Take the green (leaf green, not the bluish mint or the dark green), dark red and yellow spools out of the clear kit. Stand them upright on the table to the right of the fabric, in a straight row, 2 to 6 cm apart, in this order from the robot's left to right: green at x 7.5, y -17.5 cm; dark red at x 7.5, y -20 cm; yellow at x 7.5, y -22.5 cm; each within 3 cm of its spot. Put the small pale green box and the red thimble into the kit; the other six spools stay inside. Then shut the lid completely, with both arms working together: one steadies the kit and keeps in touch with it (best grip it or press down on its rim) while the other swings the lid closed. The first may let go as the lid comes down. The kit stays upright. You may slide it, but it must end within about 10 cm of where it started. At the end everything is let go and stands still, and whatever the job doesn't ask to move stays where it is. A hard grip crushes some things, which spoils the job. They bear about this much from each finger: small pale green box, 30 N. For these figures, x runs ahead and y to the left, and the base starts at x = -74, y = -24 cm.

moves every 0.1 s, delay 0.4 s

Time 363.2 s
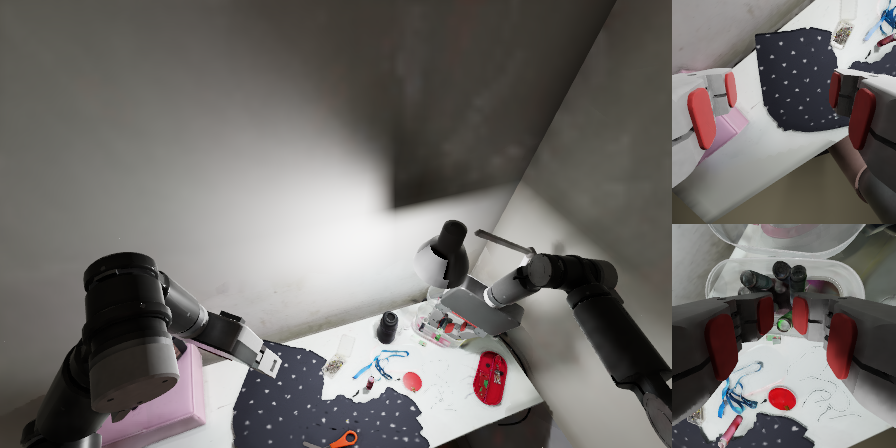C546 R576714354486597522582523447024e607610273 L456668315507598521593501463104e421613269 E500547

hold
hold
hold
hold
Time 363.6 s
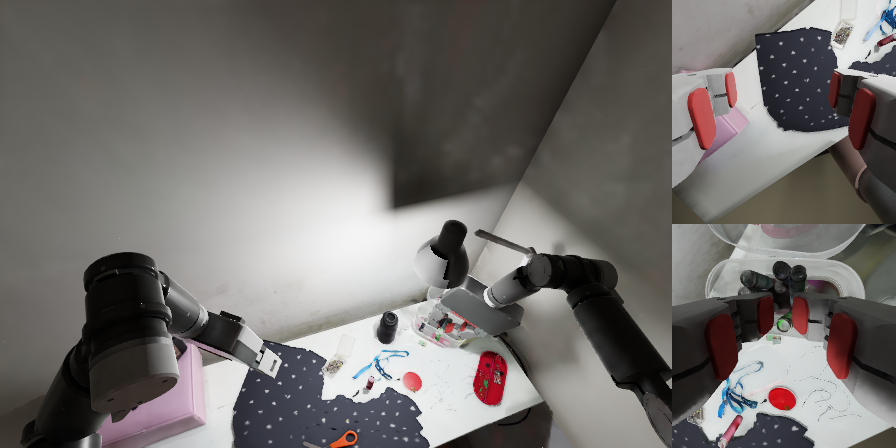C546 R576714354486597522582523447024e607610273 L456668315507598521593501463105e421613269 E500547

hold
hold
hold
hold
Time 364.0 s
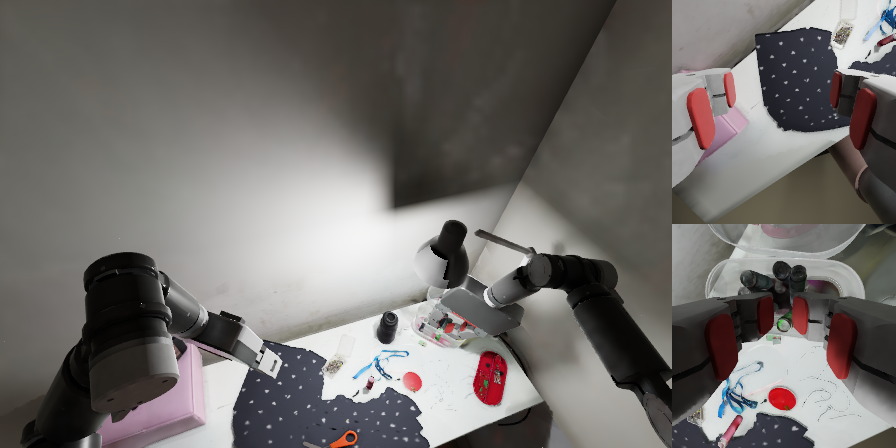C546 R576714354486597522582523447024e607610273 L456668315507598521593501463105e421613269 E500547

hold
hold
hold
hold
